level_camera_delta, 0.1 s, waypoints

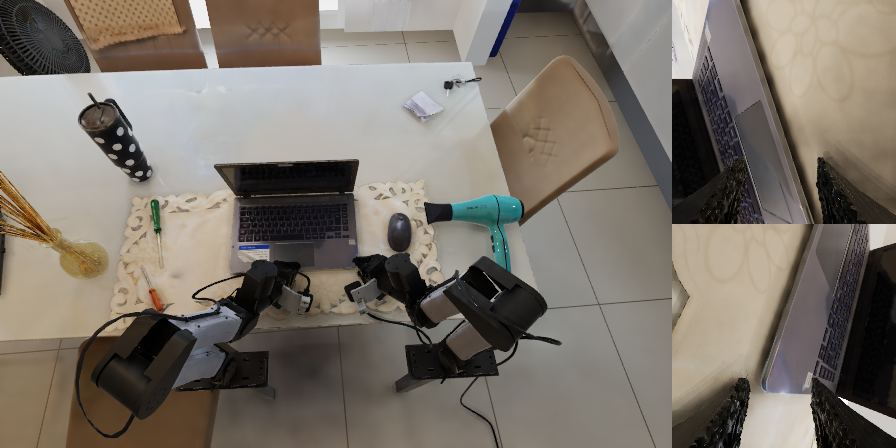R 71 966 368, -61 55 58, -32 -83 46, 43. L -102 964 349, 43 64 64, -30 77 -56, 49. Camera 996, 1 89 45, 100 -1 0

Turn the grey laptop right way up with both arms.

R521503484484503498502 L503500474484494497501
